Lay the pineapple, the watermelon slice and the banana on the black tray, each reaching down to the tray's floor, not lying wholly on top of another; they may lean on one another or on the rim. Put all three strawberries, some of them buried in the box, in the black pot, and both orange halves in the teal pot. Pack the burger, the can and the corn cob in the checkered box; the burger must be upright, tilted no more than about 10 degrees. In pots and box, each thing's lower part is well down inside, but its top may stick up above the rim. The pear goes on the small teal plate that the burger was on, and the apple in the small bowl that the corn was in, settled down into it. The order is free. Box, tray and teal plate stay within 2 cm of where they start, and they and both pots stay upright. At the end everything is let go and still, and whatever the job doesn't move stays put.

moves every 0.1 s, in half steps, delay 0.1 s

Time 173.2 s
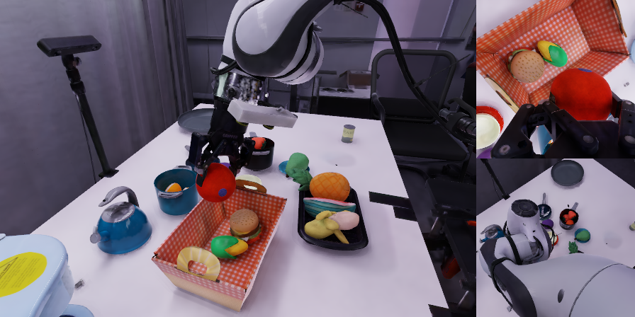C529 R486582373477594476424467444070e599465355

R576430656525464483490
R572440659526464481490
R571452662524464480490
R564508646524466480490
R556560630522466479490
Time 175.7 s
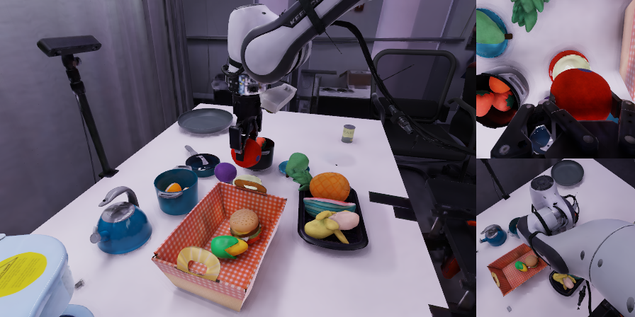C529 R503591417500600500453500412070e596473365

hold
R502516501
R503534499
R501564498
R501592498
R496590498
R491580500
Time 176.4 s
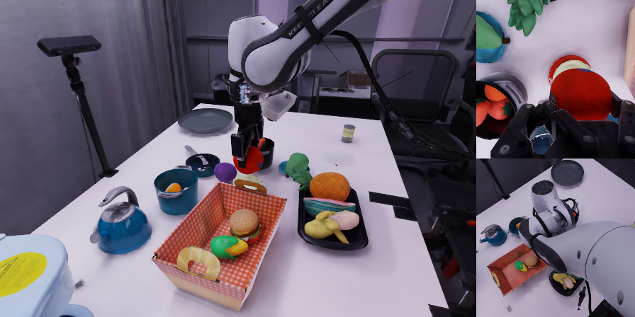C529 R504598416502600499452500412070e595475365

R488560501
R486544502
R485534504502500505490
R485534504502500505490
R485532504502500505490
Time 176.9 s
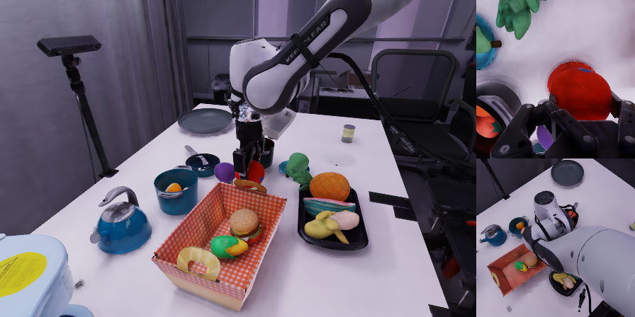C529 R506608415503600499453500412070e592480367

R485534504502500505490
R485526504501500507490
R482520505503500508490
R485516504501500507490
R485514504502500505490
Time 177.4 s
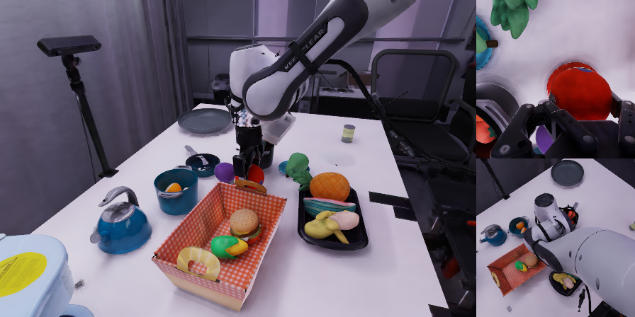C529 R505611415503600499453500412070e591481367

R486512502502500505490
R486512502502500505490
R488512503
R491510500
R496508500
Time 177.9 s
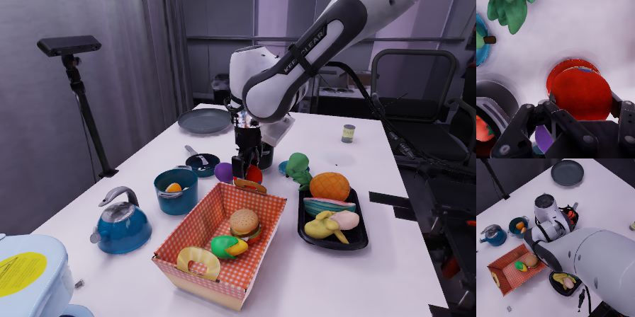C529 R504612416501600500453501412070e591482367

R498506499
R499504497
hold
hold
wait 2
R501500498498500499518
